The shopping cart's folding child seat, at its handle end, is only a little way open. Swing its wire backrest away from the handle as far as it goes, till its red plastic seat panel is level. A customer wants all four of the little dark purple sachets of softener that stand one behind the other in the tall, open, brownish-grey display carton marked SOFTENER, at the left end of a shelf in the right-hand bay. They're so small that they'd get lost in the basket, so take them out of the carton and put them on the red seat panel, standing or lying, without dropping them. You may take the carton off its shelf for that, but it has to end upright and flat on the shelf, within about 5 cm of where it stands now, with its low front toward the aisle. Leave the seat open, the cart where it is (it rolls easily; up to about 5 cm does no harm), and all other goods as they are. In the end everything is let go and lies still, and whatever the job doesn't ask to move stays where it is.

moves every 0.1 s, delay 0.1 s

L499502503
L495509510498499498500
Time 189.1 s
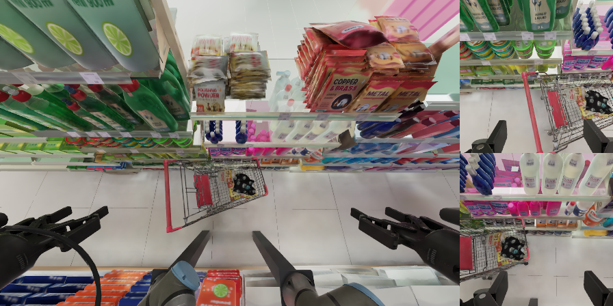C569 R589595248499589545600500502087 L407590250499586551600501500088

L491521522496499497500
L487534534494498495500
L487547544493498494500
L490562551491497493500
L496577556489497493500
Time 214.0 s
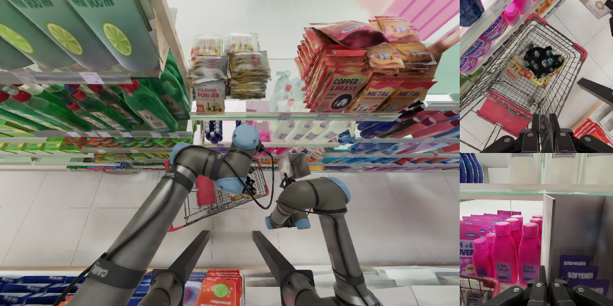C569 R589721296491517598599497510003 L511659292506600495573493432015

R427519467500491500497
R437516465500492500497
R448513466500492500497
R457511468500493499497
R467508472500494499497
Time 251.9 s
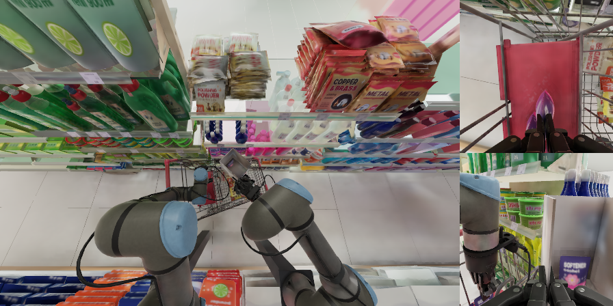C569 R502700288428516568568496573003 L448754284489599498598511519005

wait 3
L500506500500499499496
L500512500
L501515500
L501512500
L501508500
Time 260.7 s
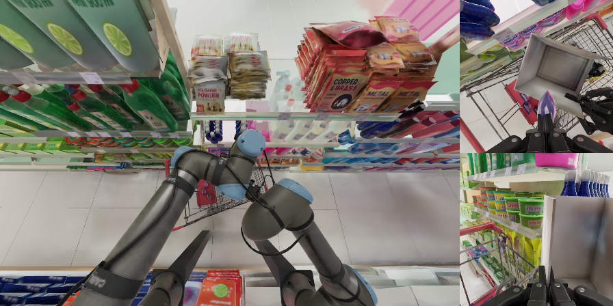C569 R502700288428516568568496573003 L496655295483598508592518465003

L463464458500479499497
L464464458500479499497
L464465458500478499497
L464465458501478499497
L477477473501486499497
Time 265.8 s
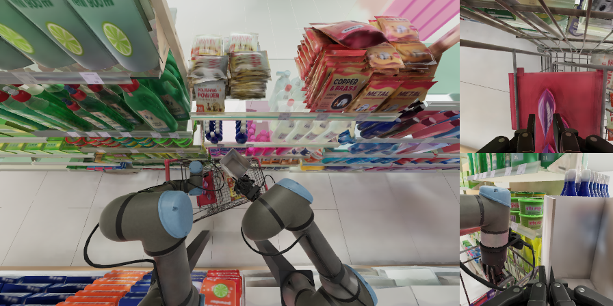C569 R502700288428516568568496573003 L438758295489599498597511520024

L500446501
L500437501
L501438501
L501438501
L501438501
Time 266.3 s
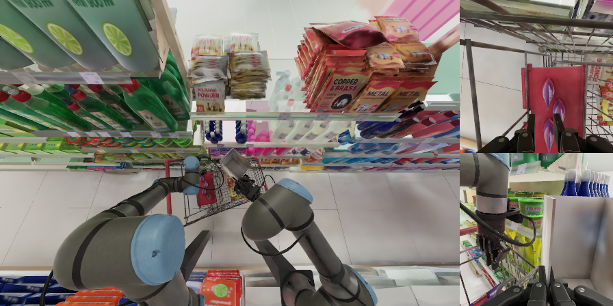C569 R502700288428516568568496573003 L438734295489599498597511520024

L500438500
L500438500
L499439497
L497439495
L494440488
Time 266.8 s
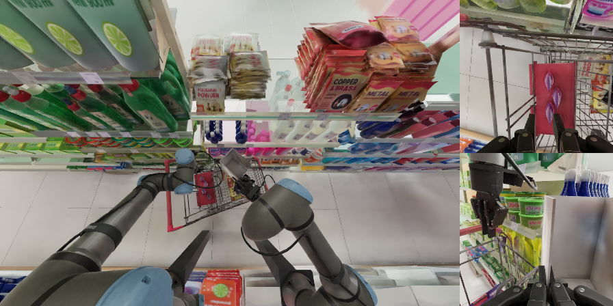C569 R502700288428516568568496573003 L438707295489599497597511520024

L491441484
L494462488
L497483495
hold
hold
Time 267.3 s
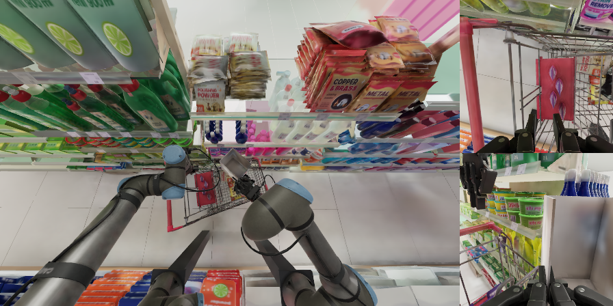C569 R502700288428516568568496573003 L436689290489599498597511520024

R513502502500503500497
R548505507500512500497
R597509510500524500497
R639510505501535500497
R664507492501541500497
R610503490501527500497
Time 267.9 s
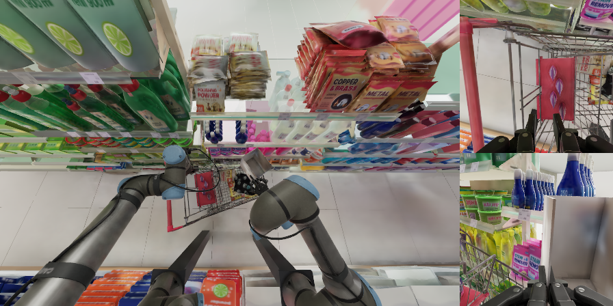C569 R537703290453515587587495549003 L436689290489599498597511520024

R608499479501527500497
R606495470502527500497
R628492459501534500497
R582493469501522500497
R537497484500510500497
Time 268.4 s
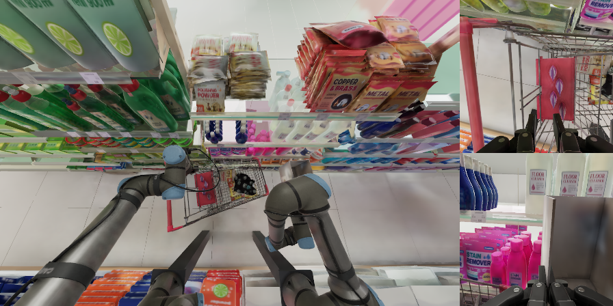C569 R589701278496513599600495504003 L436690290489599498597511520024

R509500495
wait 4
R502503502
R509511509500501500497
R520521520500502500497
R533530531500503500497
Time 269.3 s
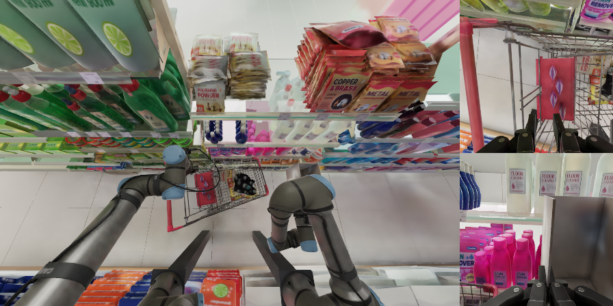C569 R597703277502513599600495498003 L436689290489599498597511520024

R547534540499504500497
R562534546500505500497
R579530549500506500497
R595524547500506500497
R609516541500505500497
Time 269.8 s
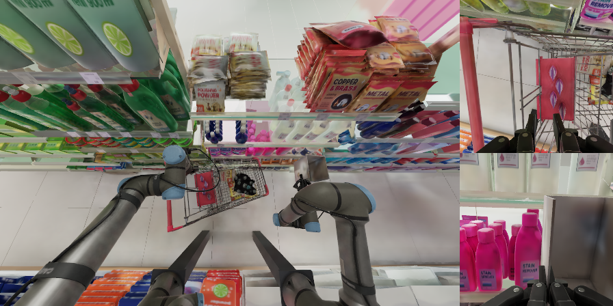C569 R622718296509514599599495491003 L436689290489599498597511520024

R618507532501505500497
R620498520501505499497
R615492508501505499497
R601487498501504499497
R580487494501503500497
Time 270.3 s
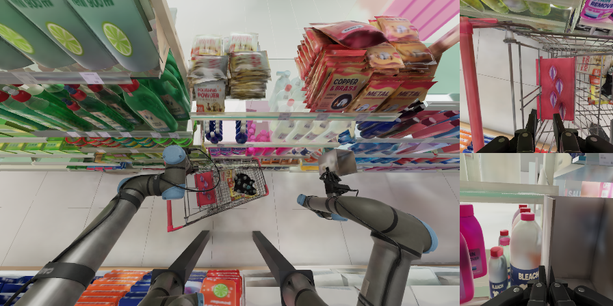C569 R673720307517514598599495484003 L436689290489599498597511520024

R551490494
R523494497
R506497499
R501497500
R501497500
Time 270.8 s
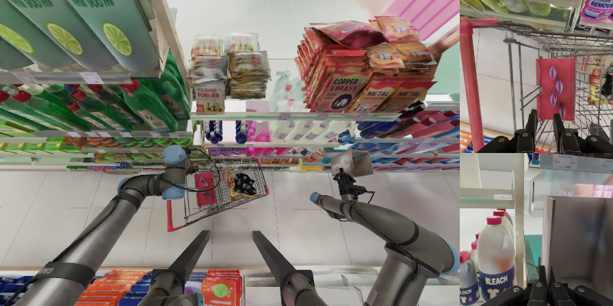C569 R690718305519514597598495482003 L436689290489599498597511520024

R501497501
hold
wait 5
R500500506500498500497
R500500512500495500497
R501500516500494500497
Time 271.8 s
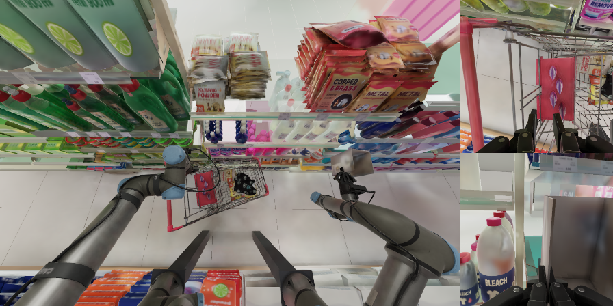C569 R690717306518513598598495483003 L436689290489599498597511520024

R500503515500493500497
R500504511500495500497
R500504512500495500497
R500504513500495500497
R500503516500494500497
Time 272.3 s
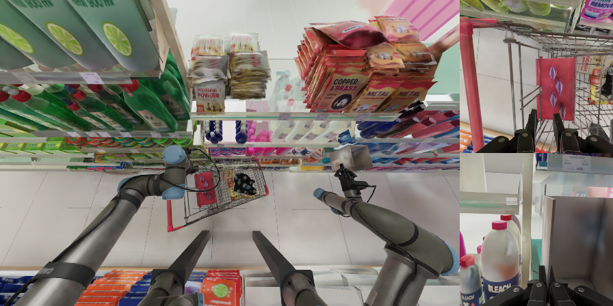C569 R691716313509512599600494492003 L436689290489599498597511520024

R500504515500494500497
R499504511499495500497
R499504511
R499504512
R500503516
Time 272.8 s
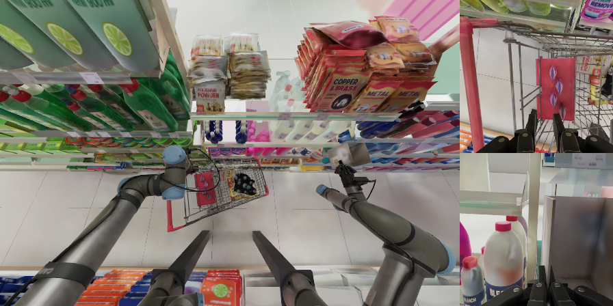C569 R691716319502513599600494499003 L436689290489599498597511520024

R499504517
R498504517
R498504516
R498505515
R499504515
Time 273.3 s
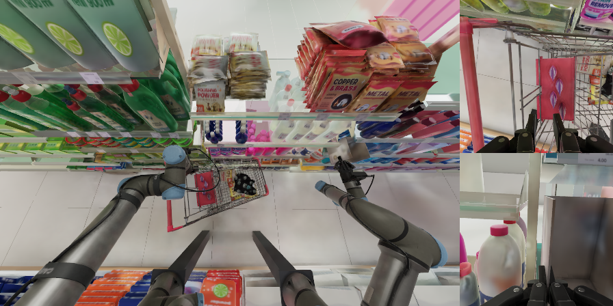C569 R691716326502513599600494499003 L436689290489599498597511520024

R498504516
R498504517
R498505517
R499505515
R499505515
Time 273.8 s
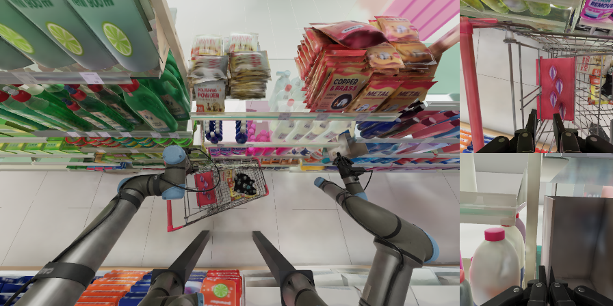C569 R691716334502513599600494499003 L436689290489599498597511520024

R499504515
R498504517
R498504516
R498505517
R499505515
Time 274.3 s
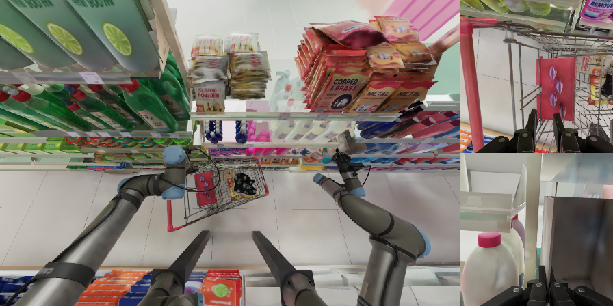C569 R691716341501513599600494499003 L436689290489599498597511520024

R499505515
R499505515
R499504516
R498504517
R498504516
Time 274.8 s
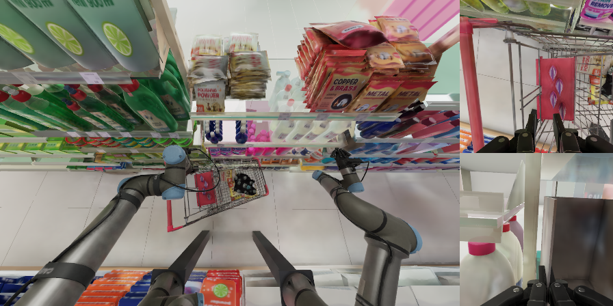C569 R692716348501513599600494499003 L436689290489599498597511520024

R499505515
R499509513
R499513512
R498514509
R498516505
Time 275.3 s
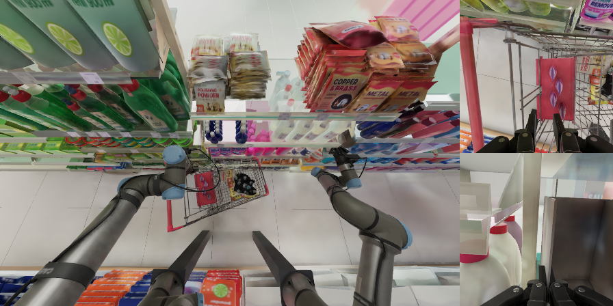C569 R692718354501512599600494499003 L436689290489599498597511520024

R498518501
R499516500
R499517500
R499518500
R499517500
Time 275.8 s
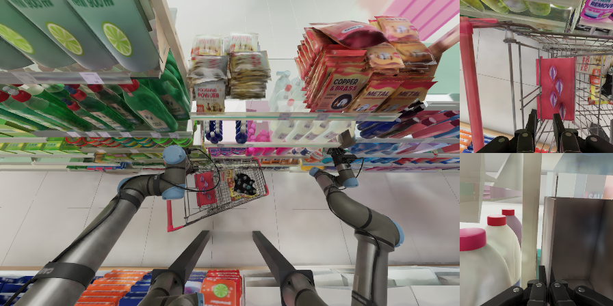C569 R692723355501512599600494499003 L436689290489599498597511520024

R498512499
R499509500
R498508499
R498506500
R498505499500500501521
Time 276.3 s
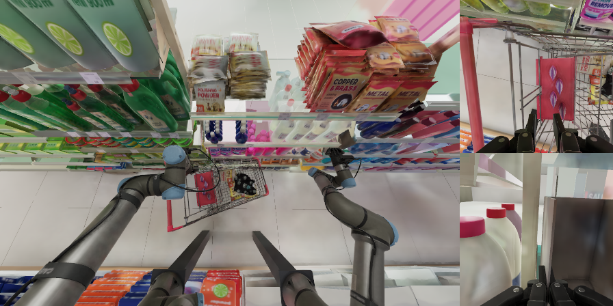C569 R692726355501513599600494499003 L436689290489599498597511520024

R499503500500500501521
R499503500500500501521
R499504499499500500508
R499503499
R499503500
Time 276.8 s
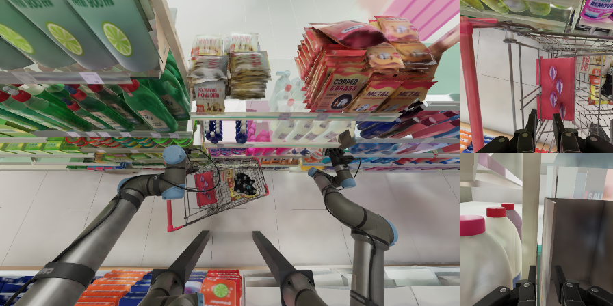C569 R691727355501513599600494499024 L436689290489599498597511520024

hold
hold
hold
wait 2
R500496491
R500490483
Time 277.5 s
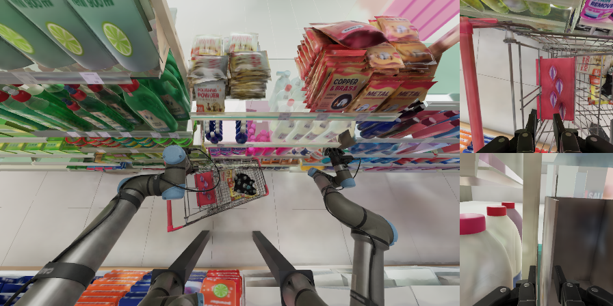C569 R691728355501513599600494499024 L436689290489599498597511520024

R500477468
R502468461
R501465454
R502465455
R501466454
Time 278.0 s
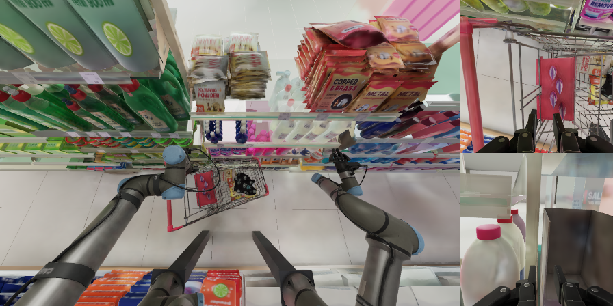C569 R691719340501514599600495499024 L436689290489599498597511520024

R502466454
R501466454
R501466455
R501476471
R502487487
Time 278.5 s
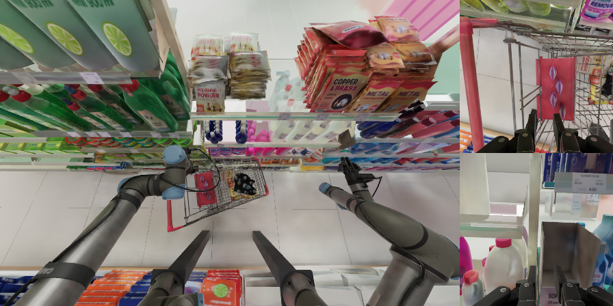C569 R690706319501514599600495499024 L436689290489599498597511520024

R502496500
R501497500
R501497500
R501497500
R501498500
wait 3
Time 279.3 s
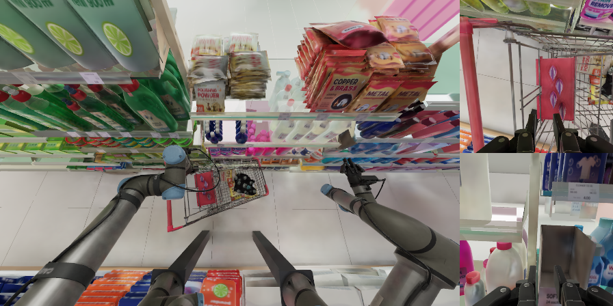C569 R691704318501513599600494499024 L436689290489599498597511520024

hold
hold
hold
hold
hold
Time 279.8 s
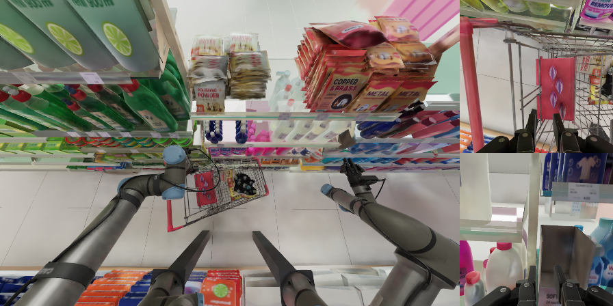C569 R691704318501513599600494499024 L436689290489599498597511520024

hold
hold
hold
hold
hold
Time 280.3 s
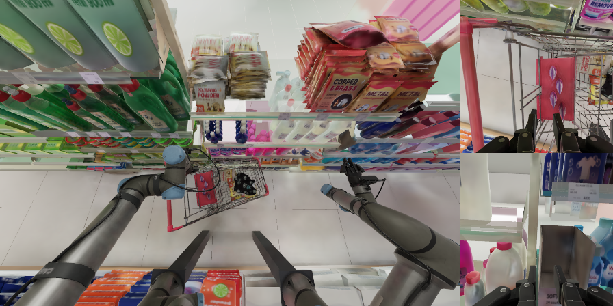C569 R691704318501513599600494499024 L436689290489599498597511520024

done
